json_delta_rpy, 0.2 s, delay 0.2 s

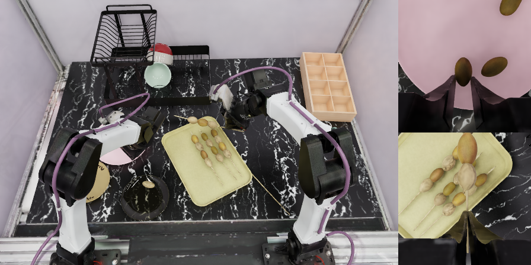R 384 -128 130, 21 64 -74, 95 -30 1, 1. L 362 204 27, 37 52 -77, 79 -62 -3, 20. Camera -151 -25 956, 53 -1 -85, -4 -100 -1

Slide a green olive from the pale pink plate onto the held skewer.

{"right": {"grip": 0.00}, "left": {"position": {"x": 10.9, "y": -7.6, "z": 11.1}, "rotation": {"roll": 4.4, "pitch": 2.6, "yaw": -12.3}, "grip": 0.21}}
